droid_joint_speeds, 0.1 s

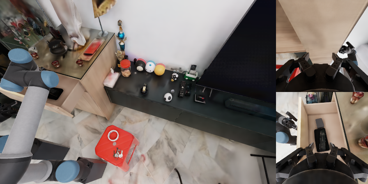R joints -163 -92 81 -89 -66 -66, 417 124 491, 3 43 -90, 100 -9 -1, 60. L joints -162 -135 146 -18 -218 87, 255 266 346, 82 -57 7, -9 0 100, 85. Camera 174 -657 1122, 50 17 -85, 32 -95 0

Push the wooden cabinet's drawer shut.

[-0.24, -0.10, -0.33, 0.54, 0.04, -0.26, 0.30, 0.00, 0.00, 0.00, 0.00, 0.00, 0.00, 0.00]
